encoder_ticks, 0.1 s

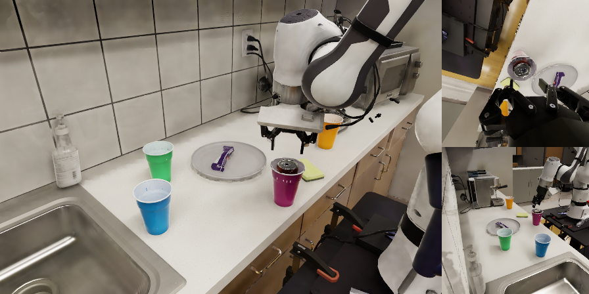R joints -15 -19 5 -168 -30 156 79, 357 -81 292, 12 -26 -96, 90 44 -1, 70. Camera 5 545 654, 61 -65 -46, -73 -69 0
1883,1830,2109,136,1703,3818,2947,70

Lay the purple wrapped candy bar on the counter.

1902,1894,2099,225,1738,3780,2910,70
